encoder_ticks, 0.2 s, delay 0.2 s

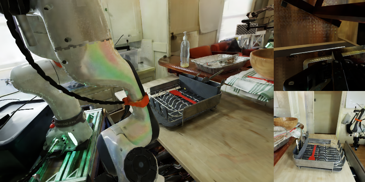R joints -52 32 3 -142 12 150 -83, 229 -230 -54, -18 39 -90, -34 84 43, 0. Camera 293 -541 503, 4 90 -43, 99 -10 -12
1460,2412,2084,432,2184,3753,1104,0

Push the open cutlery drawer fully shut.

1453,2561,2101,496,2201,3846,1085,0
